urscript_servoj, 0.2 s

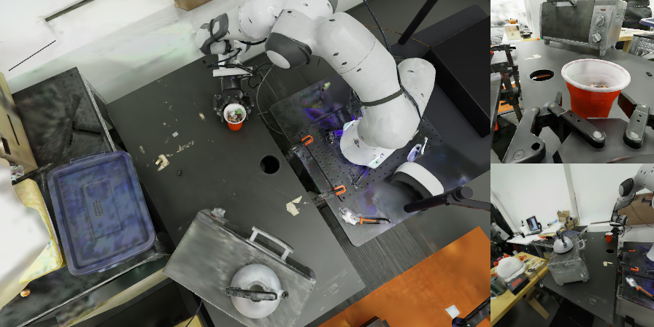R joints -57 58 -12 -96 53 80 13, 335 -301 48, 40 89 -23, 91 -42 -1, 88. Camera 537 122 1187, -13 -23 -97, -87 50 0
servoj([-1.0019, 1.0110, -0.2058, -1.6742, 0.9254, 1.3924, 0.2344])
rq_move(2)

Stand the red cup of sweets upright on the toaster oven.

servoj([-0.9902, 0.9743, -0.2099, -1.7268, 0.9330, 1.4203, 0.2202])
rq_move(0)
